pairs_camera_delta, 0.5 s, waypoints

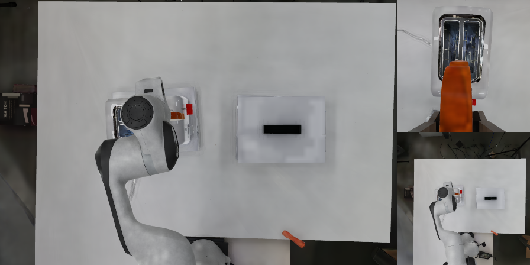R -101 -42 1189, 9 -1 100, -10 -99 0, 16. Camera 1558, -6 2 -100

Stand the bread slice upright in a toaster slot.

position x=-70 y=-8 z=+11 rotation rx=+0.9 ry=-1.6 rz=+0.1 grip=-1
